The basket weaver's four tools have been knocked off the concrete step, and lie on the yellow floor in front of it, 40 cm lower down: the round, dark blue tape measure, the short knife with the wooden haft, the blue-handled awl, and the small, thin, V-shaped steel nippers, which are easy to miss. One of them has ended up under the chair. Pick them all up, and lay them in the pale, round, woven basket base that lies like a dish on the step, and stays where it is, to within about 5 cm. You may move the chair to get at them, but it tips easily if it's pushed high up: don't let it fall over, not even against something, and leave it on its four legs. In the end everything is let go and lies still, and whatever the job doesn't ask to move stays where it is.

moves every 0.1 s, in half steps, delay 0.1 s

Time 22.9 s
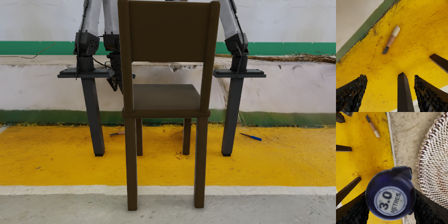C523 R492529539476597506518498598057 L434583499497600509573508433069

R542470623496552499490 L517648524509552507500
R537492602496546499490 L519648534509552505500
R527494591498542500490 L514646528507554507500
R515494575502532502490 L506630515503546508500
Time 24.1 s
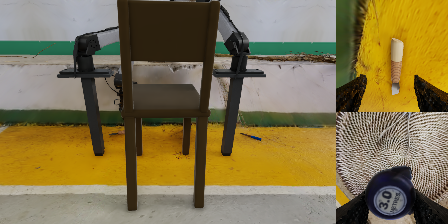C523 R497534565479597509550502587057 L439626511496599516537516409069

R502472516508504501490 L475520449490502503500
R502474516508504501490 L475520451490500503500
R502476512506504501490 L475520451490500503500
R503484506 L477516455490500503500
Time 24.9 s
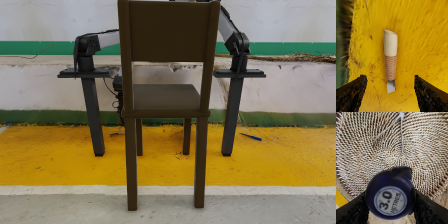C523 R498532567480597512552500585057 L436629506495599513537514408069

R500488500 L499500490
R500488500 L499500494
R498488500
R498488500
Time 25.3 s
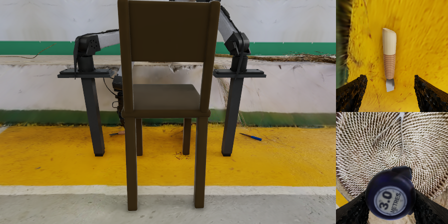C523 R498532567480597512552500585057 L436629506494599513537514408069

R498488500
R498490502
R498490502
R498492500
R498496500
hold
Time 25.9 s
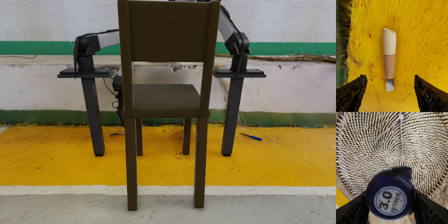C523 R498531567479597513552500585057 L436629506494599513537514408069

hold
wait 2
R500512500 L498512502
R500520500 L499522504
R500536498 L497538508
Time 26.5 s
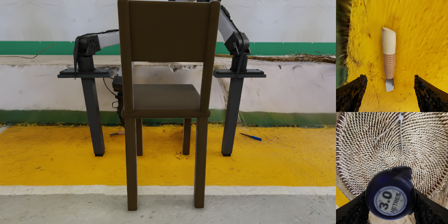C523 R498531567479597513552500585057 L435630504494599512537513408069

R502552498 L501548522
R502560498 L502550530
R500558500 L500546530
R498552502 L502538526
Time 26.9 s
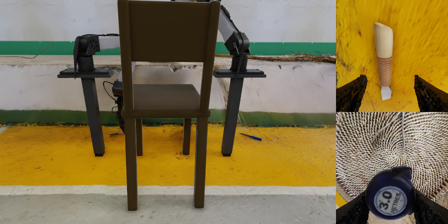C523 R498535566480597512552500585057 L434638505493599511538513408069

R498548502 L503530524
R498542500 L503520520
R498538500 L503516520
R500536498 L503510518
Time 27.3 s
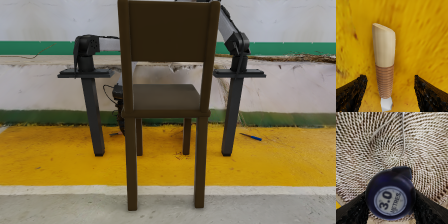C523 R498537567479597514552499585057 L434642506494599512538514408069

R501536496 L502506516
R501536496 L504504516
R501536494 L502504514
R501530496 L502504516
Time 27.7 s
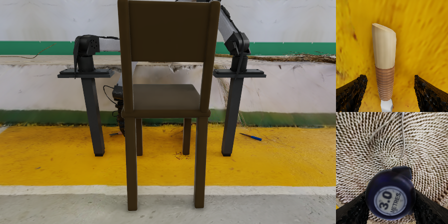C523 R498538567479597514552499585057 L434642506494599512538514408069

R500524498 L504504514
R500518498 L502502512
R500516498
R501516496
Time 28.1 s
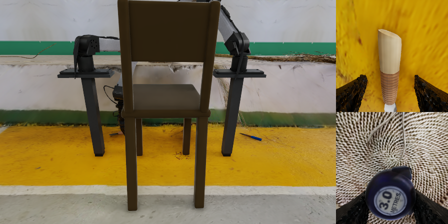C523 R498539567479597514552499585057 L435642508494599514537515408069

R501514496
R501514496
R501514496
R501514496
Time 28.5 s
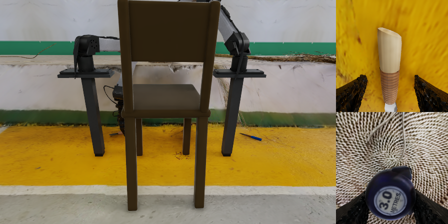C523 R498540567479597514552499585057 L434643508494599513537514408069

R501510496
R501506496
hold
hold
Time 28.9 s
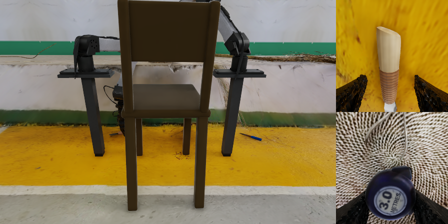C523 R498541567479597513552500585057 L434643508494599513537514408069

hold
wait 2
R498496500500500502525 L502500502500500500460
R498494500500500502525 L502500502500500500460
R498492500500500502521 L502500502500500500460
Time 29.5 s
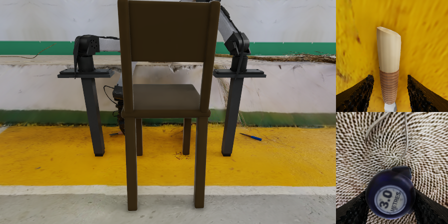C523 R498541566480597513552500585080 L434643508494599513537514408031

R498492500 L502500500500500500469
R500490500 L502500498500500500477
R500490500 L502500500500500498477
R500490500 L502500500500500498477
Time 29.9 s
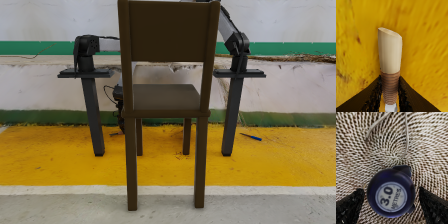C523 R498541566479597512552500585080 L435643508494599512537514408024

R500492500
R500492500
R500492502
R500492502
R500492502
R500492502
R500492502
R500492502
R500492502
R500492502
R500492500
R500492500
R498492500
R500494500
R498494502
R498494502
R498494502
R498494502
R498494502
R498494502
R498494502
R498494502
R500480502 L502486500
R502466502 L504474499
R515442492500500500500 L507440495502502502490
R527424480496498499500 L517410504506502503490
R558432453489498495500 L535376517515506504490
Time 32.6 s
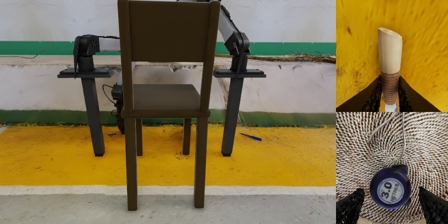C523 R499535566478597513552500585080 L433637502493599508536510407024

R580446434485498494500 L550360527521510505490
R611482401479496493500 L558346524525514507490
R630514379472494490500 L559340518528514510490
R637534368475494491500 L559340518526514511490
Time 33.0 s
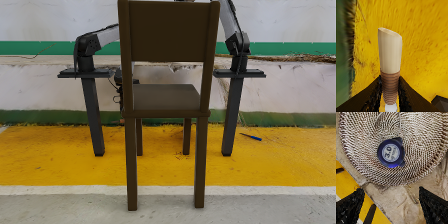C523 R514525555480598508555504584080 L444614504497599517524517405024

R629534373479492495500 L555340517522512513490
R624536379488492500500 L547342522518508514490
R620538390494492503500 L537342521516508514490
R619556398498492502493 L525342519510506517490
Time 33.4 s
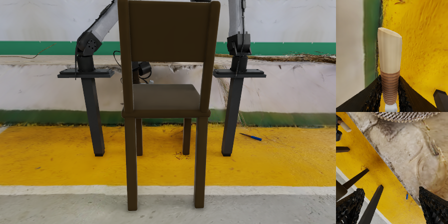C523 R538527534482598499557511582080 L459588509503596528515528405024

R618570405498490502493 L514344512507508519490
R618592417498490502492 L515344520505510522490
R619604429498488502495 L525340535509514521490
R617616441500488502493 L531340548511518521490
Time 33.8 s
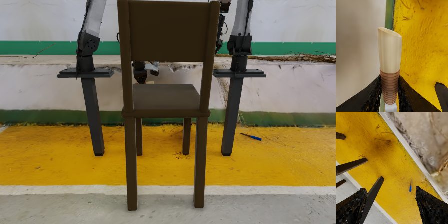C523 R559538519481598498560513579070 L466563513505595531510531405024

R614622450503486504500 L532342554511522521490
R611628456505484503494 L532350566511524519490
R609638458503482504500 L535354580512524516490
R605646459503480504500 L536364600516526512490
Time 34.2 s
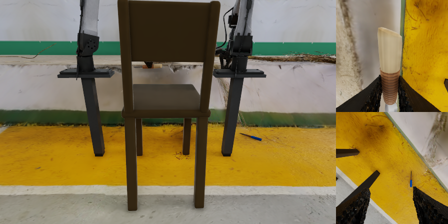C523 R580555512480598499563513576062 L477542523506594535497535406024

R604646461505478503500 L537372616515524508490
R600650464506478501500 L534400628515526504490
R596652464508478499500 L535426634513528504490
R597654472509480495500 L536450640513534504490
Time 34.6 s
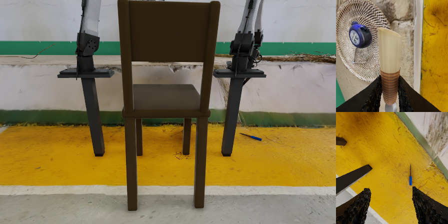C523 R597577505477597500563515576062 L484523545512590542489544411024

R602654480511482490500 L543458647512538502490
R598656476509482491500 L548476643514540502490
R591658469505484491500 L549492634514542502490
R574652463501484494500 L545514607511540505490
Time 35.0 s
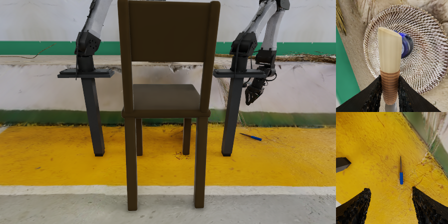C523 R617600505481598508563506577062 L491521569520587545475549417024

R559646459499486496500 L545528589509538507490
R533634459498486498500 L537532563507528505490
R512626456494488503500 L531530548505522505490
R484610456493488505500 L521518531505514503490
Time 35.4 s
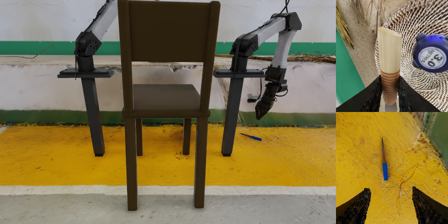C523 R632619505487598512563498578062 L496529581525587543461549422024

R468598458491490507500 L516504526506508501490
R454576458489492510500 L508494517506504499490
R450564459489492510500 L506486515
R448546459489494510500 L506484515
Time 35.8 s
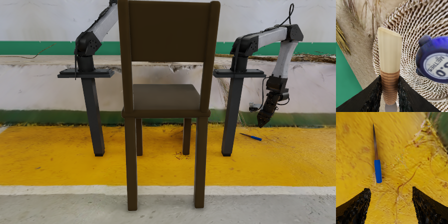C523 R634628505488598513561497579062 L498531582526587541458549424024

R448540459489494510500 L504484516506498499490
R446534459488494512500 L504484516506498499490
R445534457488494512500 L504484516506498499490
R444534457488496512500 L502490514
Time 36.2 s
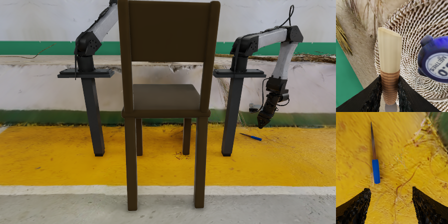C523 R635628505490598514561495579062 L498530583527586543458551424024

R439534456488496514500 L499498508
R444530459488496512500 L497504505
R459520469491496509500 L496506501
R477508481495498505500 L496502501
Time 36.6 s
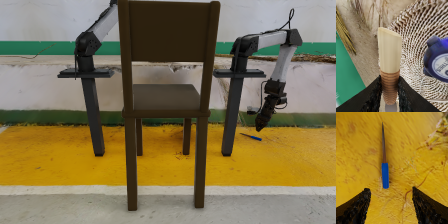C523 R630633501485598509559501581062 L499530584527586543458551425024

R489500491 L496498503
R493500495 L496498503
R491500495
R494500497
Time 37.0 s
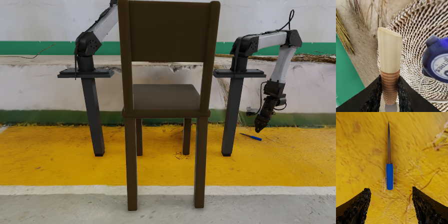C523 R629633500485599509559502581062 L499530584527586543458551425024

R496500499
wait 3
R498510500 L500508500
R498522500 L502516500
R496538501500498500500 L500532500
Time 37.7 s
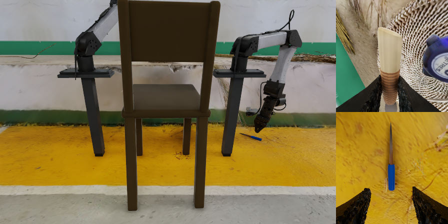C523 R627634499484598508559503581062 L499530584527586543458551425024

R501546504 L500546500
R512544512 L500554500
R516538516503496495500 L503548504
R518530516503498494500 L505538507
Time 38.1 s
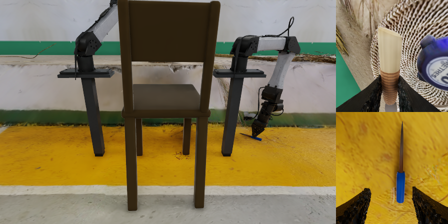C523 R625641498482598507559506581062 L498535583526587542458550424024

R516526514503498495500 L505536505
R512520512 L503534504
R514518512 L502532502
R514516512 L502526500
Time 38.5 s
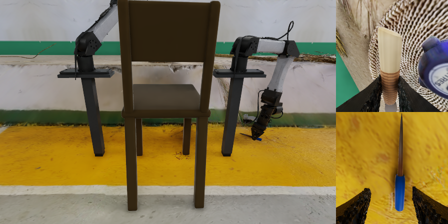C523 R625645498482598507559505581062 L498537584527586543458551425024

R514514512 L500524500
R512510512 L500524498
R512506512 L500524498
R512504512 L500520498
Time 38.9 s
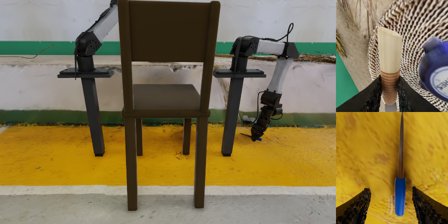C523 R625646498482598507559505581062 L498538584527586543458551425024

R514502512 L502512500
R514502512 L502504502
R514502512
R510502511
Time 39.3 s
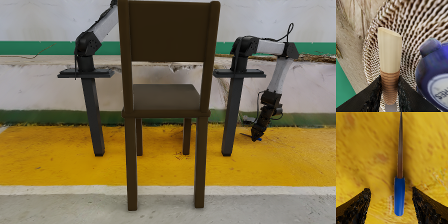C523 R626646499483598507559504581062 L499540584527586543458551425024

R505502507
R501502504
R501502504
hold
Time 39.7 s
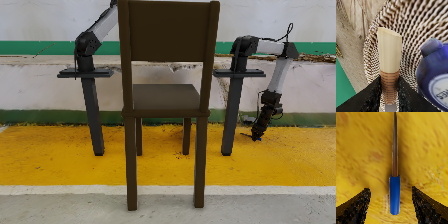C523 R627646499483598508558504581062 L499540584527586544458551425024

hold
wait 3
R500500502500500500460 L500498498500500500521
R500500502500500500460 L500496498500500500521
R500502500500500500460 L500496498500500500518
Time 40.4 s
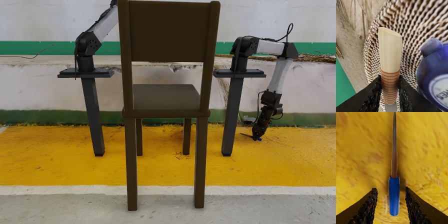C523 R627647500484598508558503581023 L499539585528585546459553426042

R498502500500500500478 L495500491
R498502498500500500487 L494502489494500503500
R498502498500500500488 L494502489494500503500
R498502498500500500488 L494502489494500503500
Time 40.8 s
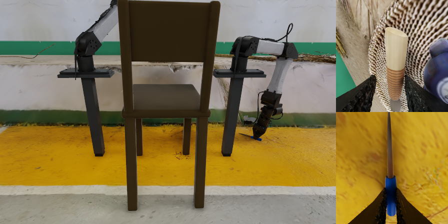C523 R627647500484598508558503581014 L499539585528584546459554426043

L494502489494500503500
L494502489494500503500
L494502489494500503500
L495500491
L495500491
L495500493
R500488500 L493488491
R502472500 L490476489
R498430500 L474450486496496503500
R495386505498498502490 L457426482496492503500
